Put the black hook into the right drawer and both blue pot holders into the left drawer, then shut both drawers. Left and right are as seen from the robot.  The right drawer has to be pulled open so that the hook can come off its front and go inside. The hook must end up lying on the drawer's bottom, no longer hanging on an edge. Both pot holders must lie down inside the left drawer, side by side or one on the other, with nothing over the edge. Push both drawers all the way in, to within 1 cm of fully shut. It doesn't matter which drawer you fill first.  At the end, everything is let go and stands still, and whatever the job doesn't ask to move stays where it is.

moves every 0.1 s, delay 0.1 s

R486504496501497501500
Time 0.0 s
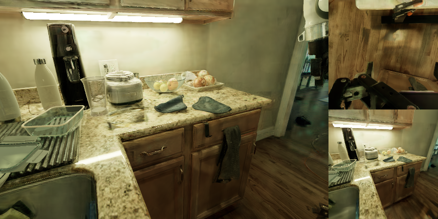C521 R654538405523596487417512445088e669436303

R473508493503494502500
R448514487506488503500
R430519481508484505500
R419521476509482506500
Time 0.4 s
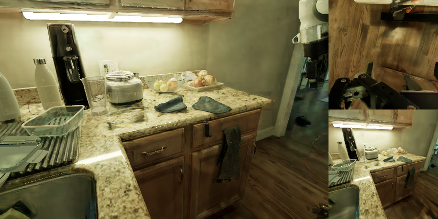C521 R645540403523597490422512439088e669436303

R417521474510482507500
R418521474510482507500
R419521475510482507500
R419521476510482507500
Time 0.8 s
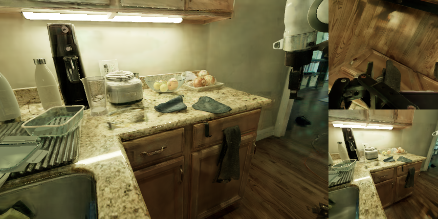C521 R619547397518598504436515425088e670436304

R418523477509482507500
R417525478508482507500
R415526478507483506500
R415527479507483506500
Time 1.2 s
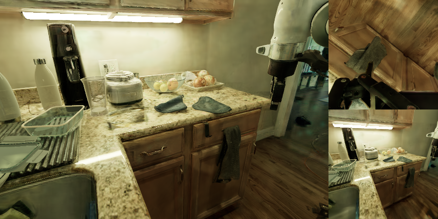C521 R595553390509598518451520415088e667434308

R413527480507482505500
R411527484508481505500
R409528485507481505500
R408531488507480505500
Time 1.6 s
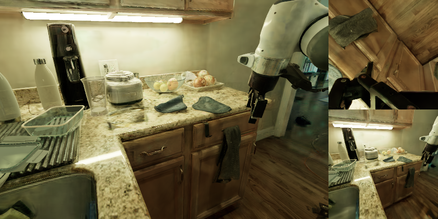C521 R570560383499596528468526409088e656433316

R407533491507480505500
R409536497510482504460
R431529501507488503460
R428531503510489502460
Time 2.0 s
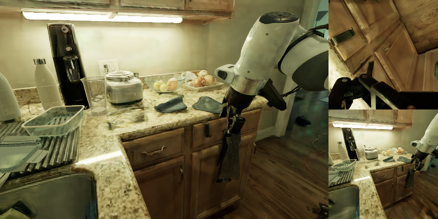C521 R547568379489592538488536408081e639434330

R424533507516487500460
R415537510522486499461
R409543512526485499470
R407548516527485499479
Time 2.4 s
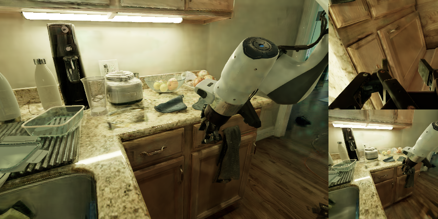C521 R528576380482584551502552415045e623442342

R408551521528485499488
R409553525529485498500
R421545523525487499500
R434537519520490500500
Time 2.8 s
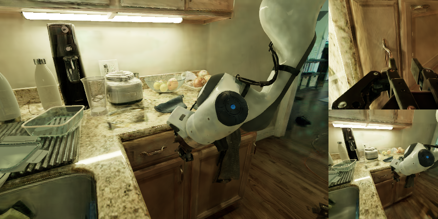C521 R505589384474568569518573435028e602458348

R455522514513494501500
R471509511508497501500
R483499509504499501500
R489494507503500501500
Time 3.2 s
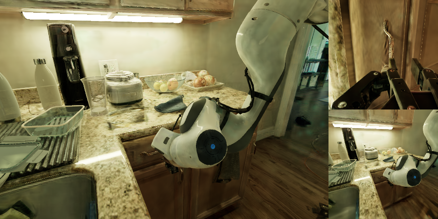C521 R493598387469560574523580445028e591471349

R492493506503500501500
R494494505503500500500
R495496504
R497498502
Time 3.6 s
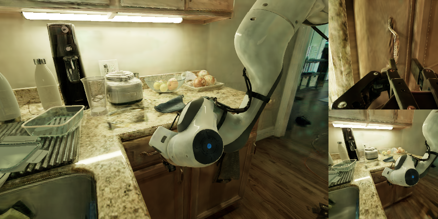C521 R491597388469558575522581446028e591472349

hold
hold
hold
hold
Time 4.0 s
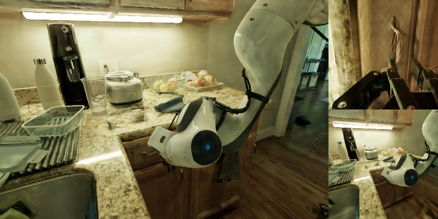C521 R491596389469557576522582447028e591472348

hold
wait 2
R497509510
R493518520
R489525527500499500500
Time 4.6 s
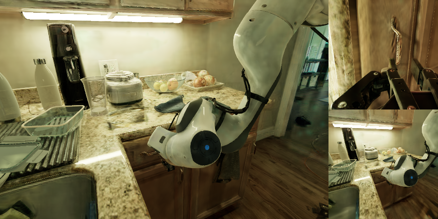C521 R491597390469557576522582447028e590473349

R487530529
R486528524498498501500
R487524519497498501500
R487519515497498501500
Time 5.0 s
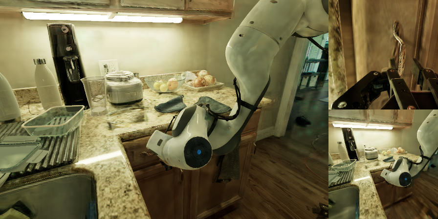C521 R489604398470555578522583449028e588480351

R488516514497498501500
R490511509497499501500
R493508505497499501500
R495505501496499500472
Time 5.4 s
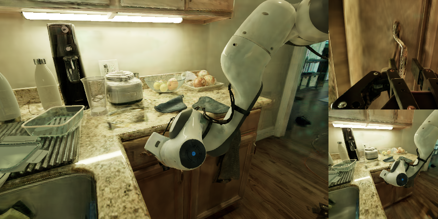C521 R486607403469555578522583449028e586484353

R497504500496498500472
R498503499497498500474
R499503500497499500484
R499502500497499500491
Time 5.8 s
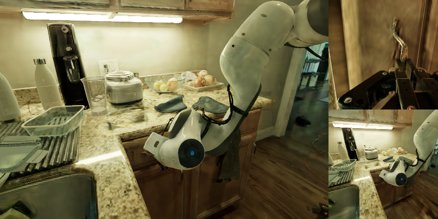C521 R486608403469556577522583449010e586485353

R500501500497499500491
R500501500497499500491
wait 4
R503501492
R507501484
R513501470
R520501456
R529501435
R538501415
R546501398497499500491
R551502388496498500491
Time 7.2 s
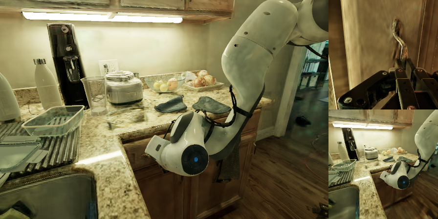C521 R488608396469554578521584450010e586483350

R551502388495498500491
R550502391495498500491
R548502395494498500491
R547502398494498500491
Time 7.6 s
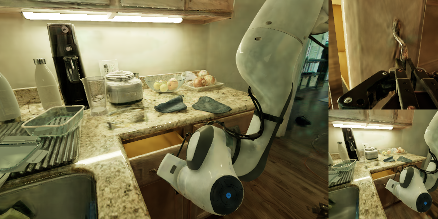C521 R498608373470553579521585451010e586477341

R546502400494498500491
R546502401494498500491
R540502414494498500491
R534502427495498500491
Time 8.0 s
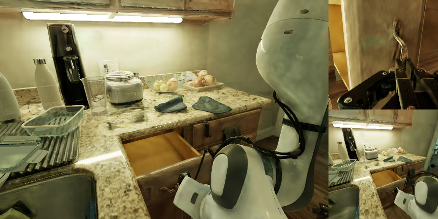C521 R508608351470554579521584451010e586474333

R528502441495498500491
R524502450495498500491
R522502454495498500491
R522502455495498500491
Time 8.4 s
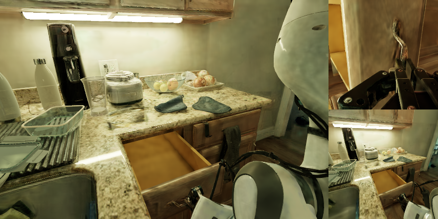C521 R513608340469554579521584451010e586473328

R520502459495498500491
R518502464495498500491
R516502469495498500491
R514502472495498500491
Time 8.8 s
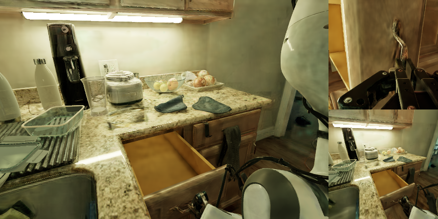C521 R514608336469554578521584451010e586472326

R514502474495498500491
R514502474495498500491
R514502474495498500491
R514502474495498500491
R514502474495498500491
R514502474495498500491
R514502474495498500491
R514502474495498500491
R514502474495498500491
R514502474495498500491
R500500500500500500491
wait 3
R500500499500500500527
R500500499500500500527
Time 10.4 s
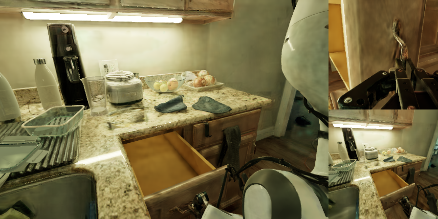C521 R514608335469554578521584451010e586472326

R504491490500500500526
R509483482500500500517
R512461482491500496509
R514438486483500493500
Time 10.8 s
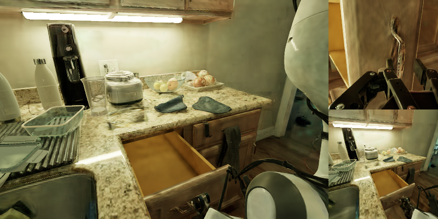C521 R514607333469555578522584450036e588470326

R514419502475499490500
R517407519470499489500
R520413547475494489540
R523425565481489489540
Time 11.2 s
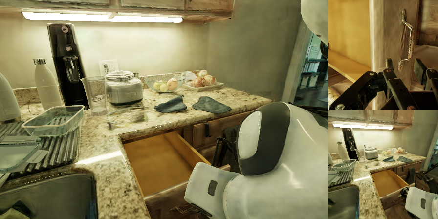C521 R513589330476576561529565430037e601455331

R525447579488486490540
R525464583492485490540
R522475584493484491532
R518480583494484491524
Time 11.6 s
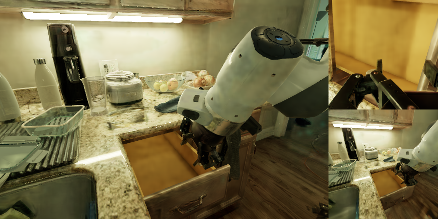C521 R514571354476586545544551426068e619442338

R515481584494484491515
R512480583494484491507
R508480583494483491500
R504480583494483492500
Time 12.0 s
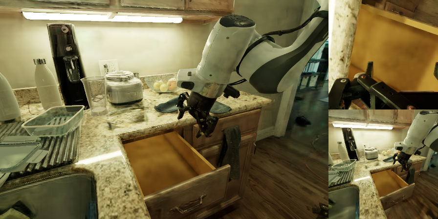C521 R517565381478591536560541432088e625441344

R502484583494483492500
R499490582493483492500
R497496583492484492500
R495500583492485492500
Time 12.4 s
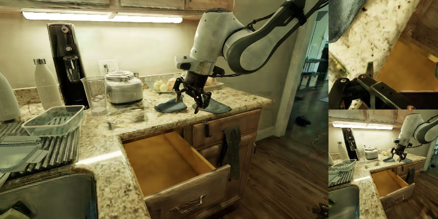C521 R519558409480594529574534441088e628443352

R493503584491486492500
R492504585491486492500
R490506585490486493500
R489506586490487493500
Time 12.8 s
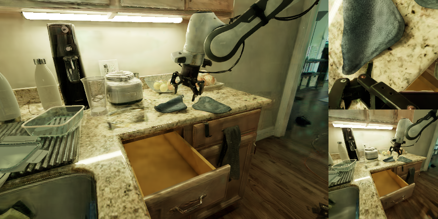C521 R520557436485596522584524452088e625451366

R488507588490487494500
R488506585490488495500
R489507564491491497500
R488506552493494498500
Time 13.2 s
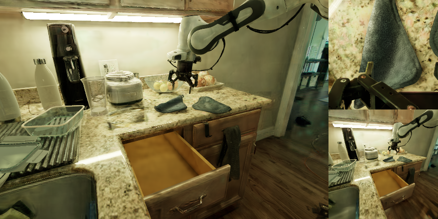C521 R521557461491599514592514463088e620467380

R488503544494495498500
R490501528495496499500
R491501517496498500500
R495501508497500501500
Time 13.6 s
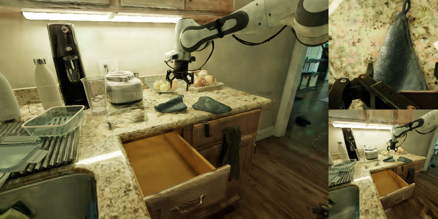C521 R519558473493599510594510468088e613483386

R498500504
R501499502
R503498501
R502499500
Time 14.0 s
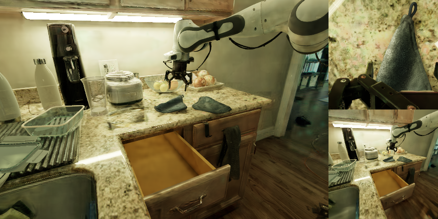C521 R517559475492599509594510468088e611488387

hold
hold
R500501498
hold
